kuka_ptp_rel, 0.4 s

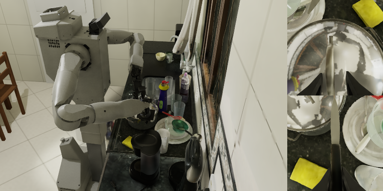R joints -69 -76 89 117 -36 -29 47, 455 -214 203, 5 53 -85, 100 -8 0, 16. L joints 62 53 -93 -132 82 44 -28, 374 -1 175, 27 -51 -82, -88 -48 1, 33. Camera 646 -1518 1281, -14 81 -56, 99 16 0

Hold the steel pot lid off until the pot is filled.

R: GRIP(0.1)
L: PTP_REL {A1 -0.05, A2 -0.99, A3 -0.53, A4 1.02, A5 -0.46, A6 -0.70, A7 -0.15}
L: GRIP(32.6)
